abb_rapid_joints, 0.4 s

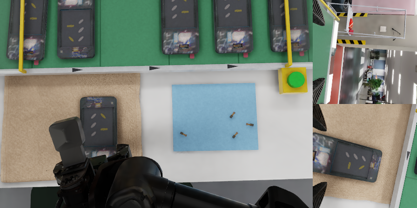R joints -40 -39 69 -121 -115 32 -83, 331 -48 51, 34 8 -94, 24 -97 0, 93. L joints 21 19 8 -112 25 -2 5, 497 362 165, 100 9 -4, 9 -99 8, 95. Camera 341 -201 840, 12 2 -99, -2 -100 -3
T_ROB_R: MoveAbsJ [-39.7,-39.3,68.7,-121.3,-115.0,31.7,-83.4], vmax, fine, tool0;
T_ROB_R: g_MoveTo 93.4;
T_ROB_L: MoveAbsJ [21.4,19.4,7.6,-111.7,24.5,-2.5,5.3], vmax, fine, tool0;
T_ROB_L: g_MoveTo 94.5;

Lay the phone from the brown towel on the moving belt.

T_ROB_R: MoveAbsJ [-38.0,-36.3,71.5,-120.6,-112.4,17.0,-88.7], vmax, fine, tool0;
T_ROB_R: g_MoveTo 94.1;
T_ROB_L: g_MoveTo 94.6;
